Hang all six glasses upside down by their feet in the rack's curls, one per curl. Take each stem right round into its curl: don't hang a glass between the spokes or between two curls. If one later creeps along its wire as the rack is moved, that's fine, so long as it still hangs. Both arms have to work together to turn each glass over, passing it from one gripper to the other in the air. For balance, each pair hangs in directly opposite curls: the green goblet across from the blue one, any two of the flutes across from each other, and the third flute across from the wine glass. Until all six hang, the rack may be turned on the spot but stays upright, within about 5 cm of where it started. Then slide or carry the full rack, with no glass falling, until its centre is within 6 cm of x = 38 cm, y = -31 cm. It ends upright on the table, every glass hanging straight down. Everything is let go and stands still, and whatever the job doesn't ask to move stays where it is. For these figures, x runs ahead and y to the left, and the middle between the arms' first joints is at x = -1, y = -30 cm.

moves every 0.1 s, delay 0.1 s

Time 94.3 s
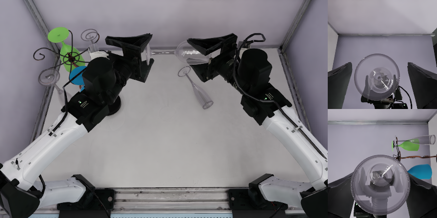C559 R517635377442503581502600497068 L487634380537503593502400503090

hold
L500503500499500501468
L500505500499500501468
L500505500499500501477
L500503500500500500491
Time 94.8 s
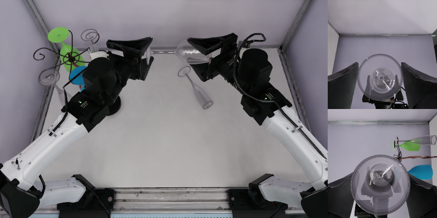C559 R517635377442502581501600498068 L487635380537504593502400503068

R500501499499499500523 L500503500500500500491
R500501499499500500523 L500502499500500501491
R500501499499500500519
R500503500 L499495499
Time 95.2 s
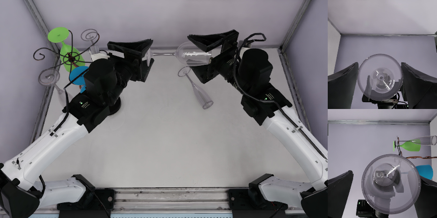C559 R517634377442502581501600499089 L487637380537505593503400504068

R500503500 L499495499
R500503500 L499495499
R500503500 L499495499
R500502500 L499495499
R500502500 L499495499
R503502496 L500495499
R506502491 L499495499
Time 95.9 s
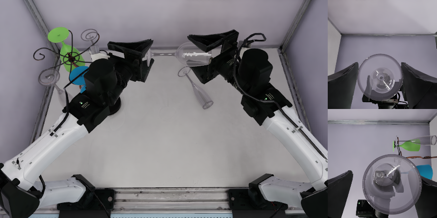C559 R517635377442502581501600498090 L487637380537505593503400504068

R515501479 L499495499
R522502469 L499495500
R528506464499499499500 L496497500500499502490
R528510465499498497500 L494499500500500505490
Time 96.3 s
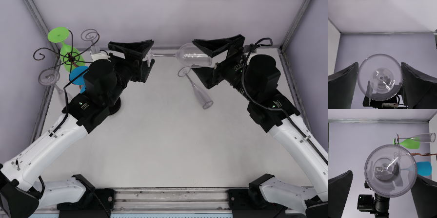C559 R521633370442501581501600499090 L488636379539504592503400503068

R523526478497495490500 L486500496501501514490
R515543491495492484500 L480501492501503521490
R507568509494488473500 L471499485504506532490
R502585521494485466500 L468498479505510540490
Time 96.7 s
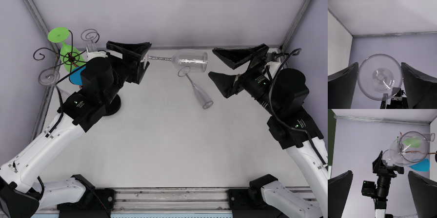C559 R532632362442499582504600505090 L483639379537511592519402505068

R501598528496481458500 L466503475507512547490
R502604530498478454500 L465511473507513552490
R505605528502476452495 L465519473508514556490
R507603526504475451495 L464522474509515558490
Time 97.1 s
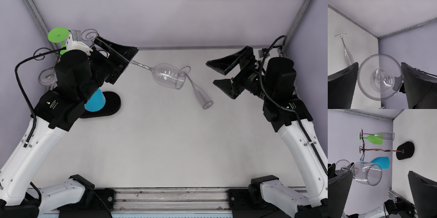C559 R535657373438525574539592501089 L471636373536520591557418495068

R510596524509475451494 L464520475511515557490
R512593526511476451500 L464518476513515555490
R514589529513477452500 L466514478514514549490
R516588532514479451500 L468511481514512544490
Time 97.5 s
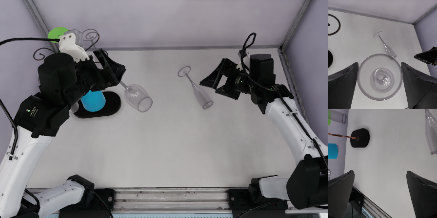C559 R538686381440551562573567516084 L459641365534530589589460480068

R513582532515481453500 L468510484512508535490
R512574534516483456500 L468513486509504529490
R508560532516487462500 L461518488503495519490
R507550529515491466500 L456520488499489512490
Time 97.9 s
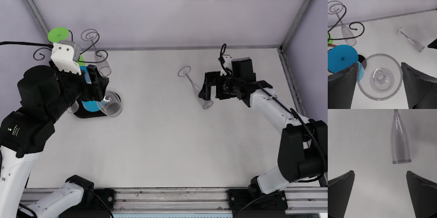C559 R541709390454567559588530536084 L448640358529526592596494472068

R504535522512495474500 L441520494496479506490
R503524517510497480500 L428518498495471503490
R504516511506499487500 L419518505494465500490
R505513506503499492500 L418519509493464498490
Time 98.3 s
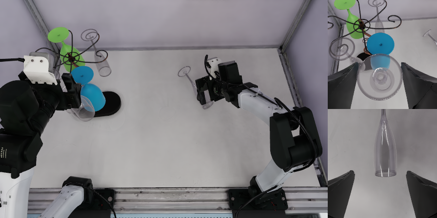C559 R541717396466569564590505543084 L426640353500525597600500500068

R504513502501499494500 L422517512494467497490
R503514499499499496500 L426516517495471496490
R502514498499499496500 L435512528497479497490
R502515497498499496500 L443506537500485498490
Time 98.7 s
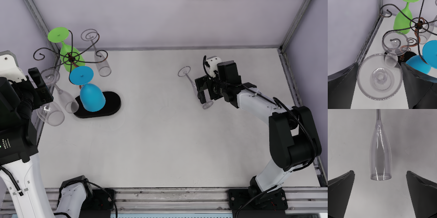C559 R542717398468567566590500543084 L400644353462531587592500540068

R501514497498499497500 L456501548503493499490
R500510497 L465496555505498500490
R499504498 L471491562506501501490
L474487568508503502490
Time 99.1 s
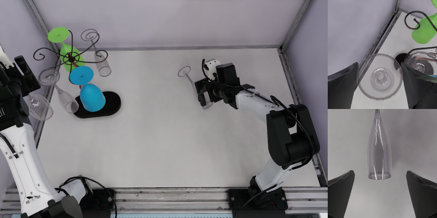C559 R542721397470570565590499544084 L385651366454539580587500549068

R499498501 L479484566509504502490
L484484564509505502490
L496487553509506502490
L507490543509508503490
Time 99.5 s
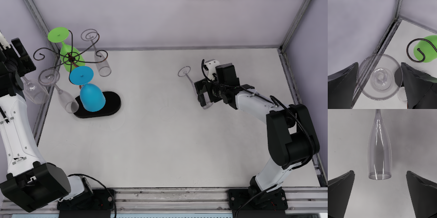C559 R542721397469570565590498544084 L377652383455538581587500549068

L514492527509508502490
L516492517509507502490
L511496511507505501490
L508500507504503500490
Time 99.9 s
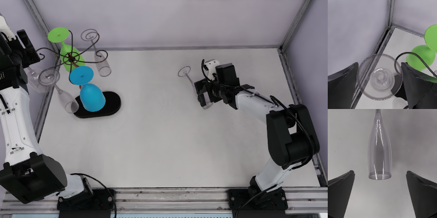C559 R542721397469570565590498544084 L380650391459533585590500544068

L505498505504502500490
L504497505504502500490
L504497505504502500490
L504498504504502500490
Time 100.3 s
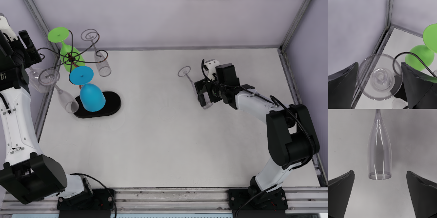C559 R542721397469570565590498544084 L381651391459533585590500543068

L504499504503502500490
L503499502
L502498502
hold
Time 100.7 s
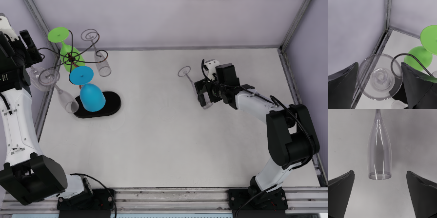C559 R542721397469570565590498544084 L381650392460530587591500542068

hold
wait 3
R499504502499500500500 L506501499500501499490
R498509503498500499500 L511501498500502499490
R495519508495499498500 L520500498500505500490
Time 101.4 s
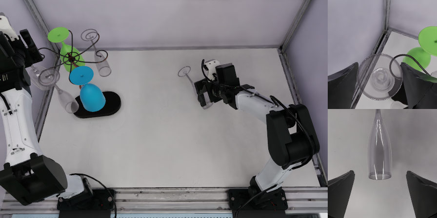C559 R542721397469570565590498544084 L382650393461530587591499541068

R492528513494499498500 L525499497501506500490
R490529516494499498500 L527499499500507500490
R490528515494499498500 L526500502500507500490
R489522516496499499500 L523500507499506500490
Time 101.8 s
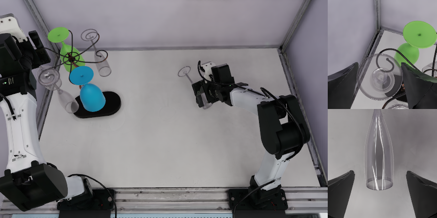C559 R541730400471575559590500544084 L390649392467528590594499534068

R489517518497499499500 L521503511499506500490
R490515516 L515503516498505500490
R491514513498499499500 L510503520498504500490
R492512509 L502502525
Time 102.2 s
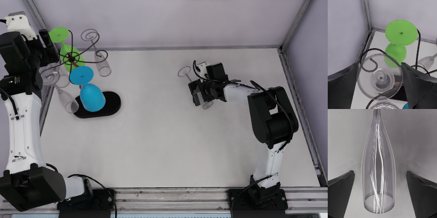C559 R538736405471577556589500545084 L397649395474528592596499527068

R494509508 L497497528
R495505506 L491490526501499501490
R497502505 L486487524501498501490
R497500504 L481487520502496501490
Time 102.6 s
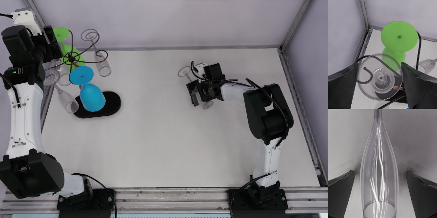C559 R537739406472579555589500545084 L397652402476532592597499526068

R497499504 L478490516501496501490
R497499504 L474494509501494500490
R497499504 L471494505501493500490
R497500503 L473493500501493501490
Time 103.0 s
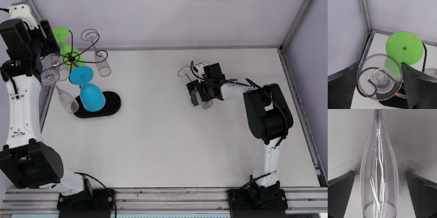C559 R537739406472578555589500546084 L393651406473532591596499528068

R498501502 L476492497501494501490
L480492493501495501490
L483492489501495501490
L489492486501496501490
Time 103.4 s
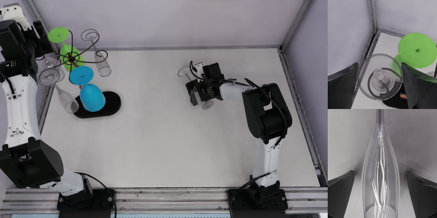C559 R536739407471578555589500546084 L388652404469532590594499533068

L494493483502497501490
L499495482
L502498484500499501490
L504499491500500500490
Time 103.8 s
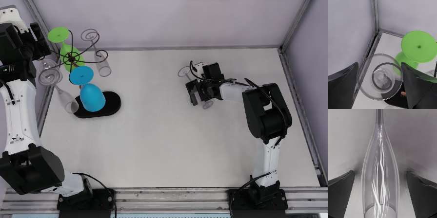C559 R536739407471578555589500546084 L388650400468530590594499534068

L507502495499501500490
L507509499497501500490
L505514501496501499490
L502518503495500499490
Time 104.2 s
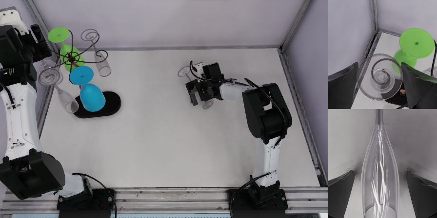C559 R536739407472578555589500546084 L389650399469530590594499533068

L498521503494500499490
L497521503494499499490
L497521504494499499490
L497518504495499499490
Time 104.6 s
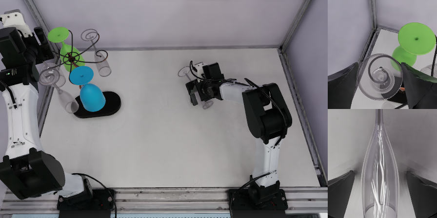C559 R536739407472578555589500546084 L390653399470532590595499533068

L496516504495499499490
L496513504496499499490
L497512504496499499490
L497511504496499499490
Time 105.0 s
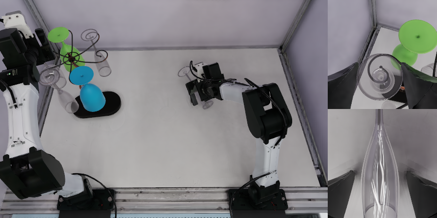C559 R536739407472578555589500546084 L390654399470534589595499532068

L497511504496499499490
L497510503497499500490
L498505501
hold
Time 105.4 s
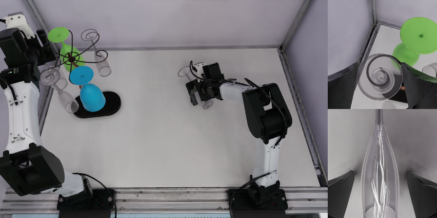C559 R536739407472578555589500546084 L390657400470536588595499533068

L498500498
L499500498
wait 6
R500500500499500500460 L500499499500500500514
R500500500499500500460 L500499499500500500511
R501500499499500500472 L500499499500500500509
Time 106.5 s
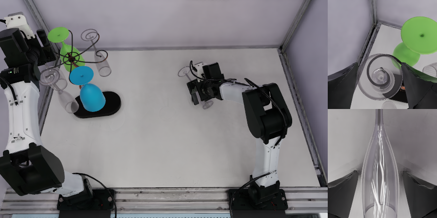C559 R536739407471578556589500546062 L390657400470536588594499533073

R501502498499500500491
R501502497499500500491
R501502498499500500491
R501502498
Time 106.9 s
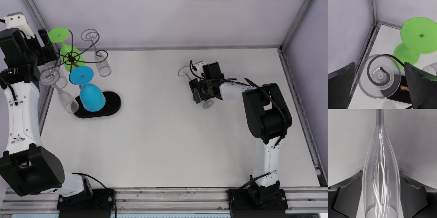C559 R536739408471578556589500546053 L390657400470536588594499533078

R501502498
R501502498 L501496499
R501502498 L501490498
R501496499 L503477495500501499500
R501490499 L506464492
